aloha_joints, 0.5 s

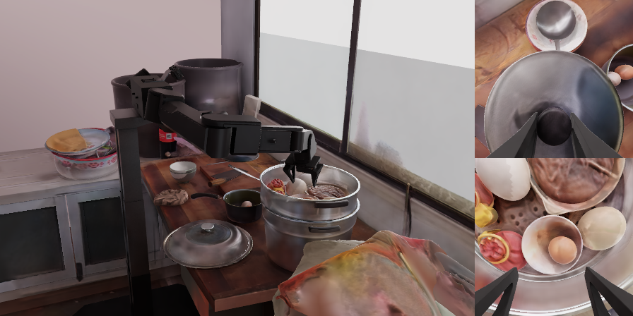R joints -77 80 84 -77 -82 43 66, 394 -510 335, 20 15 -97, 64 -77 1, 72. L joints 34 -41 -51 112 49 18 -69, 431 153 238, 44 -30 -85, -57 -82 -1, 34. Camera -326 -1710 923, 35 87 -34, 93 -37 0
[0.601, -0.718, -0.885, 1.947, 0.850, 0.308, -1.197, 0.34, -1.347, 1.403, 1.466, -1.348, -1.438, 0.743, 1.146, 0.72]

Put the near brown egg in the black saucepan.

[0.597, -0.715, -0.887, 1.949, 0.845, 0.313, -1.196, 0.30, -1.349, 1.361, 1.460, -1.273, -1.376, 0.917, 1.133, 0.63]
